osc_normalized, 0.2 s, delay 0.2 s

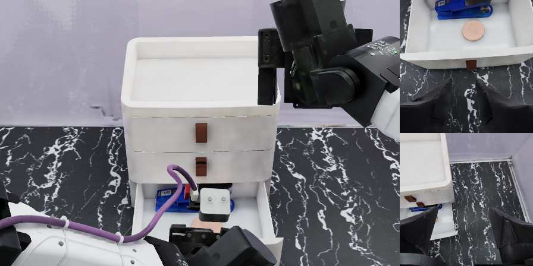R 387 -158 344, 91 -17 -39, -14 -99 9, 91. L 280 4 83, 89 3 -45, 0 -100 -9, 42. Camera -241 5 737, 80 -1 -60, 0 -100 1

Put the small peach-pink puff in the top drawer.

[0.000, 0.000, 0.000, 0.000, 0.000, 0.000, -0.99, 0.061, -0.032, 0.103, -0.055, -0.021, 0.023, 0.09]
